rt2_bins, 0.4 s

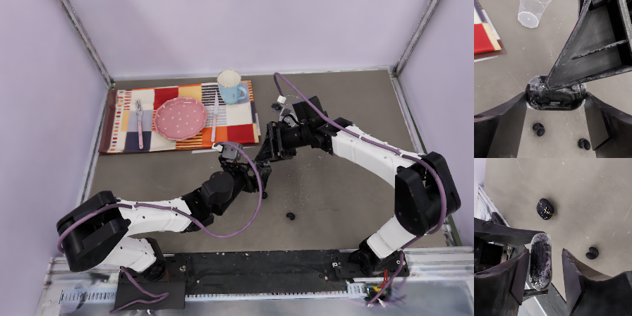R 274 -16 157, 17 79 -59, 35 -61 -71, 40. L 247 0 152, 81 -55 -19, -45 -79 41, 67. Camera -179 29 951, 50 3 -87, -1 -100 -5

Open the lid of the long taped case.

0 128 128 128 128 128 128 139 128 128 128 128 128 128 178
